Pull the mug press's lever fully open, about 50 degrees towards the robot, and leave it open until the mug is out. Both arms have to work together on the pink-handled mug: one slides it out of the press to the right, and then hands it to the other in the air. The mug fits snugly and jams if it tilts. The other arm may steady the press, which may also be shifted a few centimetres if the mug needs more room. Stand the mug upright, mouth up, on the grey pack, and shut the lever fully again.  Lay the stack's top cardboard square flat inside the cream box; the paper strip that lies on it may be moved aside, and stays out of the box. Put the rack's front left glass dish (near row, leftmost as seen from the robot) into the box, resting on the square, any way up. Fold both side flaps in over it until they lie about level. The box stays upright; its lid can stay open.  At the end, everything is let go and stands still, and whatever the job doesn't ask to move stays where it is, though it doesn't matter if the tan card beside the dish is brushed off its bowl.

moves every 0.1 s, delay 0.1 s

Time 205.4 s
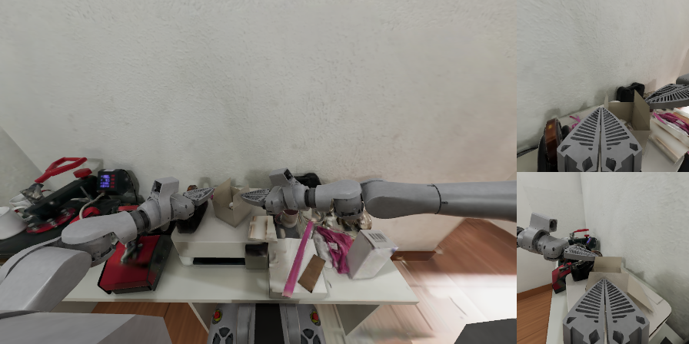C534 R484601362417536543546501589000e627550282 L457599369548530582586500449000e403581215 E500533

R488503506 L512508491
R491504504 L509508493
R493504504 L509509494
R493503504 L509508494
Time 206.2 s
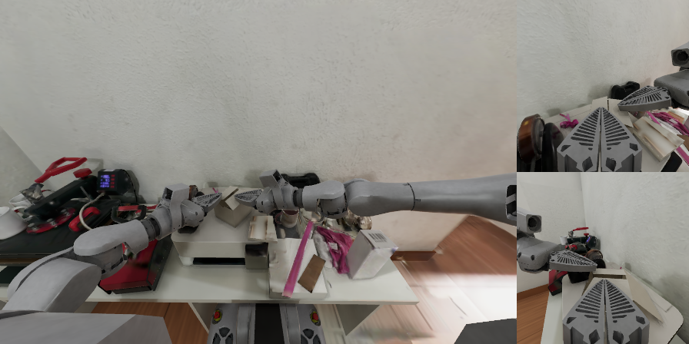C534 R478605365417536542546501589000e622553288 L465602365549531582586499449000e405582212 E500533

R498502502 L502508497
R497502501 L501509497
R498501501 L501508498
L500507499
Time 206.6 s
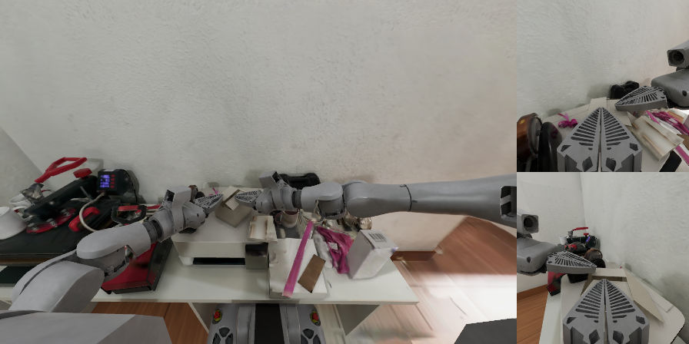C534 R477606365417536543546501589000e621554289 L466604364549531582586499449000e406582211 E500533

L499505499
L499504499
L500504499
L499504499
L500503499
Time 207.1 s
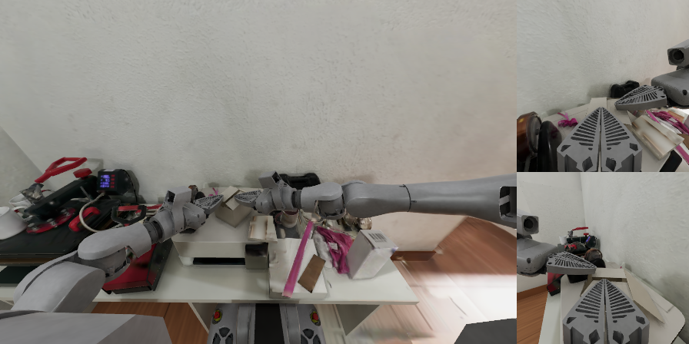C534 R477606365417536543546501589000e621554289 L466605364548531582586500449000e406582211 E500533

L500502499
hold
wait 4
R504490498500501499506 L498490496501500500506
R508479495500501499506 L496480493501500500506
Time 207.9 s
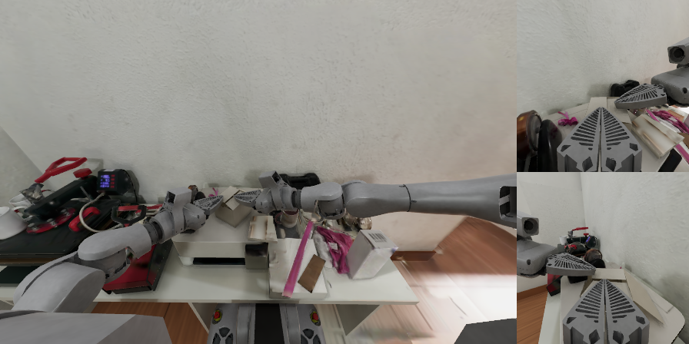C534 R477605365417536543546501589000e622552287 L465604364548531582586500450000e406581210 E500533

R520471491500500500523 L496472489500501500524
R530470488500500500523 L496469487499501500524
R537470486500501499540 L496470486499501500539
R539470485500501499530 L497471487500500500528
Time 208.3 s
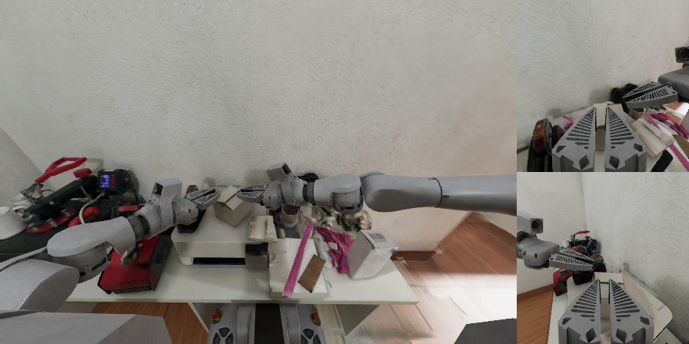C534 R486593359417536542546501589032e628547280 L462592360548531582586500449035e405580208 E500533

R525481491500501499518 L499482493500500500515
R511494499 L501493498
R502500500
L501498500
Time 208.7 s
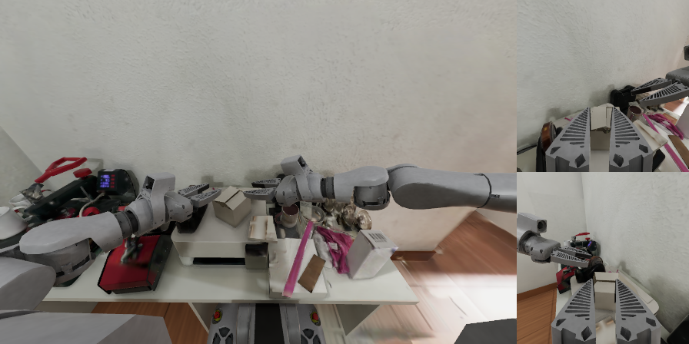C534 R492588357417536543546501589049e632543272 L461588358548531582586501450049e406579207 E500533

hold
hold
hold
hold
hold
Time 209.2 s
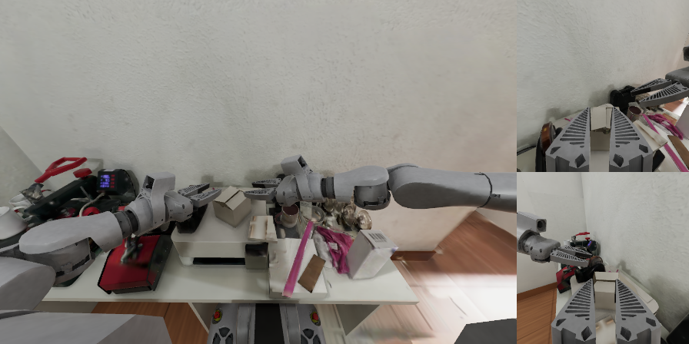C534 R492588357417536543546501589049e632543272 L462588358548531582586500449049e406579207 E500533

hold
hold
hold
hold
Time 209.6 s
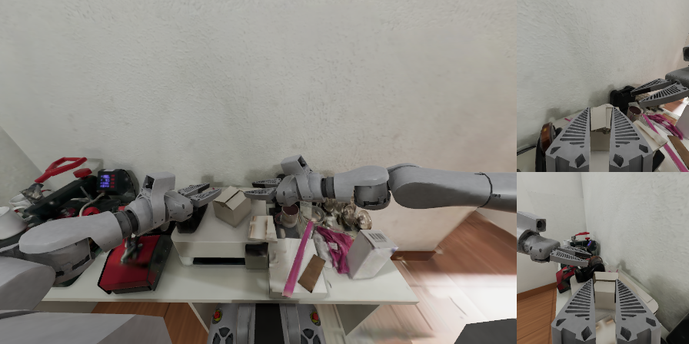C534 R492588357417536543546501589049e632543272 L462588358548531582586500449049e406579207 E500533

hold
hold
hold
hold
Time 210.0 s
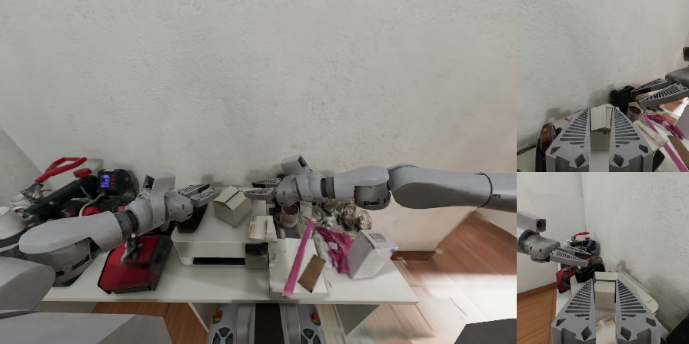C534 R492588357417536543546501589049e632543272 L462588358548531582586500449049e406579207 E500533

hold
hold
hold
hold
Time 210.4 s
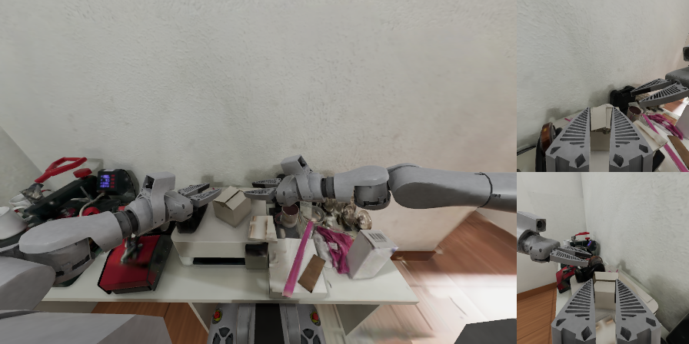C534 R492588357417536543546501589049e632543272 L462588358548531582586500449049e406579207 E500533

done
